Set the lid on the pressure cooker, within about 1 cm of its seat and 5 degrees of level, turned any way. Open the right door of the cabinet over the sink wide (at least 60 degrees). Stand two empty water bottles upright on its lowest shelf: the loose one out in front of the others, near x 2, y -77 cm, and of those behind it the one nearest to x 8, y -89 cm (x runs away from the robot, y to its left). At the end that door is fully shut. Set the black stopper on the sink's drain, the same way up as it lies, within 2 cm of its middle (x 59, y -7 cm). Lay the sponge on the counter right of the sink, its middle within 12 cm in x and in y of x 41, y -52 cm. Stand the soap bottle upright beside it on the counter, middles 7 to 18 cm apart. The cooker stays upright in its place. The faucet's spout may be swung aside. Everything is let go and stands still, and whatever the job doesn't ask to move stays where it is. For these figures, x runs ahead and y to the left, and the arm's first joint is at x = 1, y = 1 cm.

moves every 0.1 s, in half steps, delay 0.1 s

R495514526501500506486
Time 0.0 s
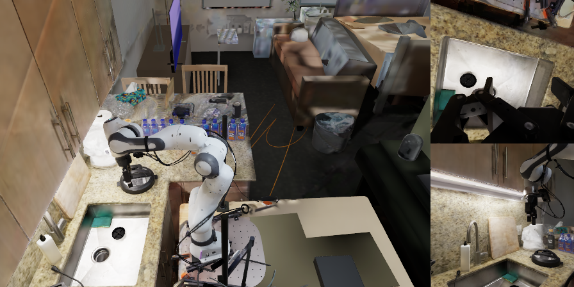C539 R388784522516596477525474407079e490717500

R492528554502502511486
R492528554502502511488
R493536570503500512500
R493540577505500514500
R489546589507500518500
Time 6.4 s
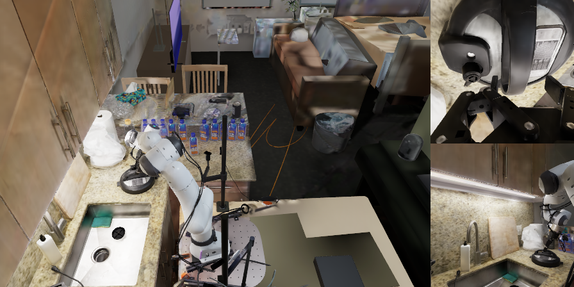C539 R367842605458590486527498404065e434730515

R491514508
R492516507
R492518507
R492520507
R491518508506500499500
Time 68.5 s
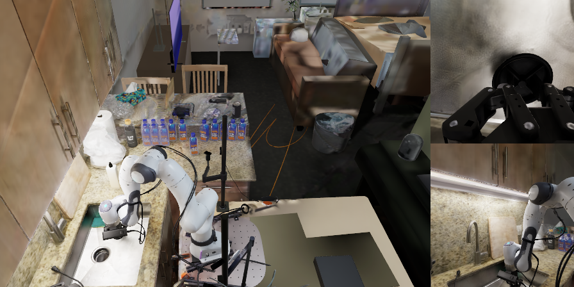C539 R346902532496598520403500476026e417747518

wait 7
R502470497
R502440497
R489426474498492499490
R481416456498482499490
R483422450501478496490
R482442441502472494490
R480462437502470494490
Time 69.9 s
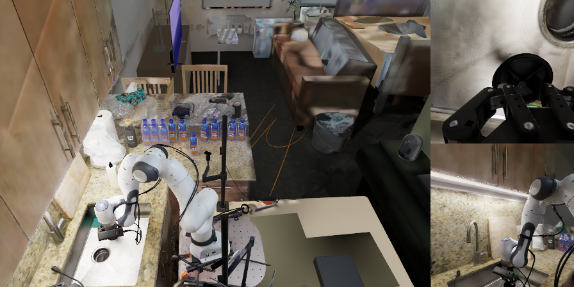C539 R340894523491598519405497469025e419743516

R475476434503466492490
R470484430503464492490
R460486430503464492490
R451488431504464495490
R450506437504466495490e471524478
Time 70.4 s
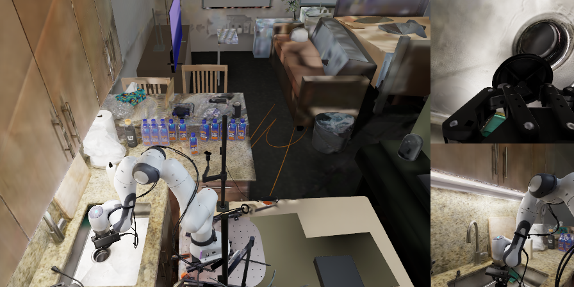C539 R335890508488598516413497451025e418742512

R454520448504470495490e464532481
R464526465505476494490
R471536488504484495490
R480540507504490495490
R483538520504494495490
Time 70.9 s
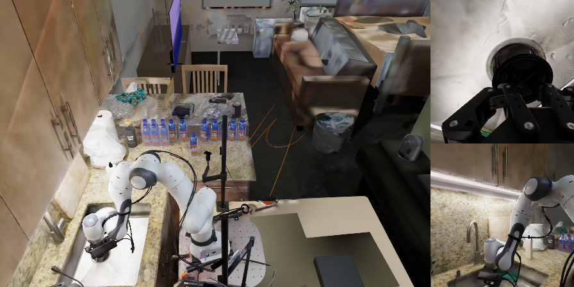C539 R330894496486598514421498439025e414746508

R484534521504496498490
R483522520
R484516515
R483512512
R483510512
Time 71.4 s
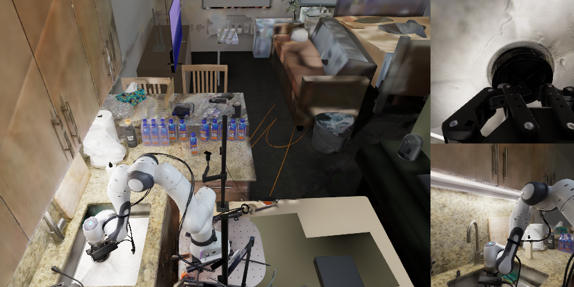C539 R330900497488598515422500437025e410750508

R483512512
R483514512
R484514511
R484510511
R484504511
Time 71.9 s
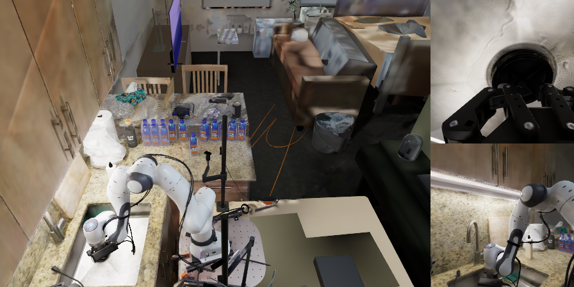C539 R330902497488598516423500437025e409752508

R484502511
R484502511
R484502511
R490502507
R494500505
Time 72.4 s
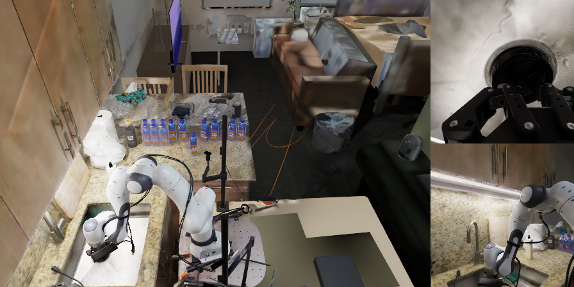C539 R328902498487598516422500437025e409752508

hold
hold
hold
hold
hold
R502500501500500497514
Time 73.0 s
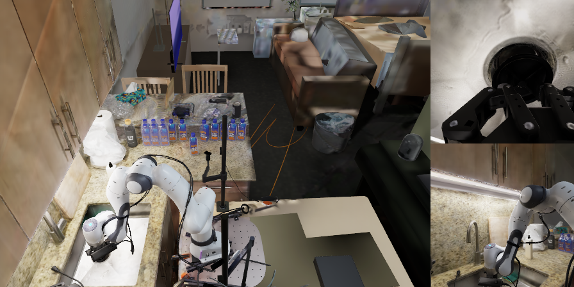C539 R327902498487598516422500437025e408753508

R502500501500500497512
R502500501500500497512
R504500501500500497506
R507500500
R507498500
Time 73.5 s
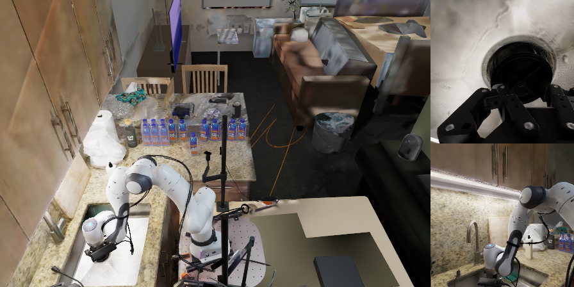C539 R327903498487598516422500437037e408753508

R507498500
R507498500
R507498500
R507498498
R507498498
R505498496
R505498496
